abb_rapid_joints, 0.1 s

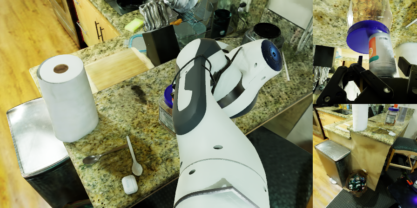R joints -21 11 1 -96 40 122 -79, 699 -120 231, 49 42 -77, -66 75 -1, 75. Camera 150 -5 825, 64 -4 -77, -7 -100 0
MoveAbsJ [-20.7,10.9,1.5,-96.4,39.9,122.3,-78.7], vmax, fine, tool0;
g_MoveTo 74.6;

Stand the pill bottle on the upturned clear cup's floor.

MoveAbsJ [-20.7,11.0,1.5,-96.4,39.9,122.2,-78.7], vmax, fine, tool0;
g_MoveTo 33.2;
